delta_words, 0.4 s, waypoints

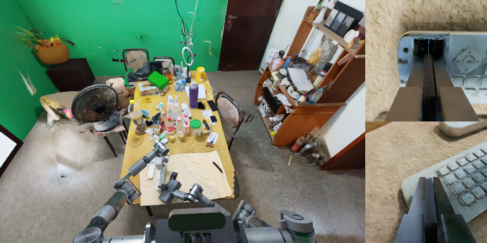R -189 1230 449, -72 55 43, 52 1 86, 0. L -185 1237 626, 0 100 0, 0 0 -100, 0. Camera 1266, -2 75 66, 100 2 0

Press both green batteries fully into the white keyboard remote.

L up 24 near 1 tipaway 0 open 16
